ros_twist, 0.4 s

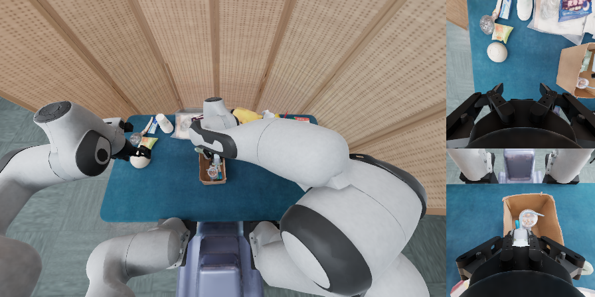R 366 32 160, -45 -4 -89, -5 100 -2, 28. L 322 367 290, 0 0 -100, 15 -99 0, 85. Camera 154 -3 865, 37 1 -93, 4 -100 1

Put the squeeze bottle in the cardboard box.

right_twist: {linear: {x: -0.002, y: 0.001, z: -0.004}, angular: {x: -0.01, y: 0.00, z: 0.00}}
right_gripper: {position: 0.000}
left_twist: {linear: {x: 0.000, y: 0.000, z: 0.000}, angular: {x: 0.00, y: 0.00, z: 0.00}}
left_gripper: {position: 0.085}
